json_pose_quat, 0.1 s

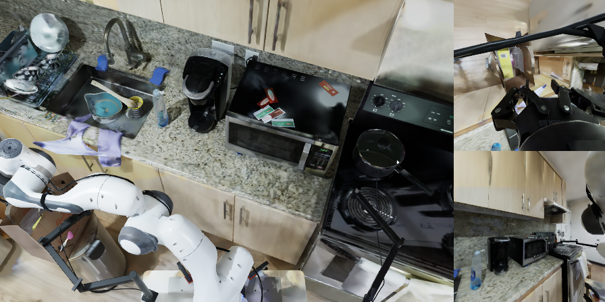R 366 776 292, 15 39 -91, 43 80 41, 59. Camera -326 -6 1617, 53 0 -85, -1 -100 0
{"arm": {"position": [0.366, 0.776, 0.292], "rotation": [0.028, 0.231, 0.949, 0.212], "gripper": 0.059}}

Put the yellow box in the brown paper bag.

{"arm": {"position": [0.362, 0.776, 0.290], "rotation": [0.020, 0.230, 0.951, 0.207]}}
